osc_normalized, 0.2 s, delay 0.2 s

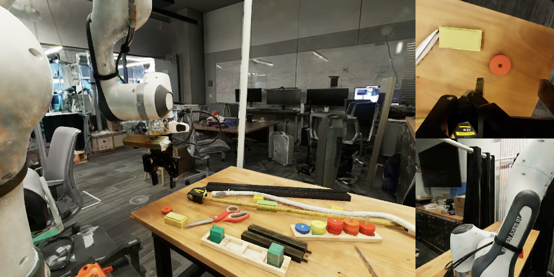R 394 315 95, -2 -2 -100, -40 92 -1, 62. Camera 58 -301 387, 64 74 -20, 76 -65 -2

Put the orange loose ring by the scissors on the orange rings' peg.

[0.000, 0.001, -0.016, 0.000, -0.002, -0.003, -0.53]
